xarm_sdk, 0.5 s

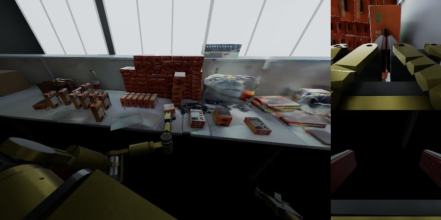R 560 -431 -223, 74 -2 -67, -2 -100 0, 83. L 743 314 65, 92 33 -19, -12 -21 -97, 1. Base. Head 25 33. Camera 50 25 587, 76 36 -55, 42 -91 -1
right.set_servo_cartesian([560.2, -430.9, -222.6, 180.0, -48.0, -1.3])
right.set_gripper_position(850)
left.set_servo_cartesian([743.3, 313.5, 64.5, -100.9, -9.0, -68.4])
left.set_gripper_position(7)
base.move(0.0, 0.0, 0.0)
head.move(25.0, 32.9)

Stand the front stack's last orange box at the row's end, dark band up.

left.set_servo_cartesian([736.9, 334.7, 72.7, -99.6, -22.4, -68.2])
left.set_gripper_position(0)
head.move(24.9, 32.9)
